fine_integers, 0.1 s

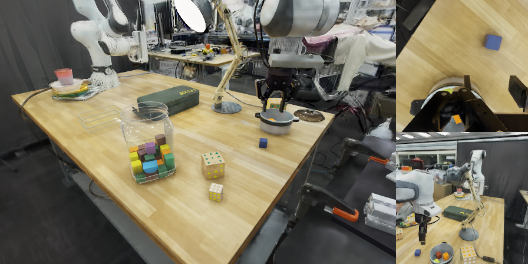R 426 -89 123, -3 9 -100, 72 70 4, 52. Camera 115 524 395, 65 -58 -49, -67 -74 -2
42620,-8931,12265,-11940,-28331,-1035,5158

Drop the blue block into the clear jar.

42109,-4619,8509,-14041,-26660,-1033,5165
